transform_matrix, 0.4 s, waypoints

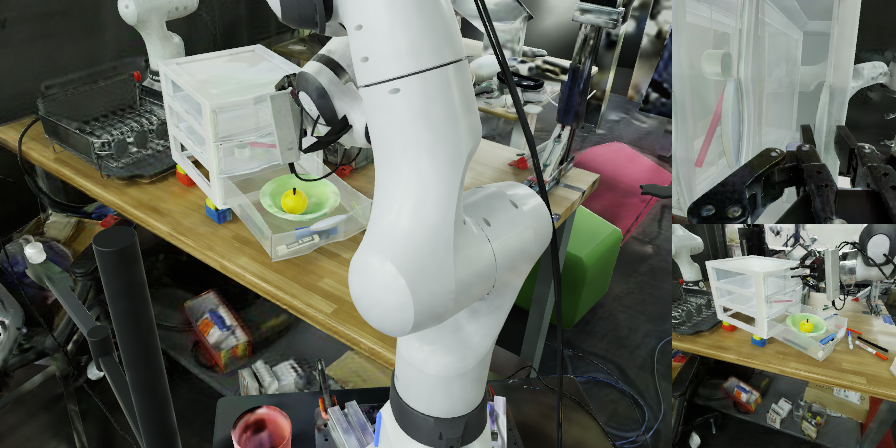R 727 197 290, 82 54 -20, 17 12 98, 18. Camera -531 169 793, 84 -7 -54, -8 -100 0
matrix: -0.548 0.166 0.820 0.727 0.837 0.115 0.536 0.197 -0.006 0.979 -0.202 0.290; gripper: 0.018

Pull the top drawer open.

matrix: -0.546 0.174 0.820 0.703 0.838 0.119 0.533 0.183 -0.005 0.978 -0.210 0.287; gripper: 0.000
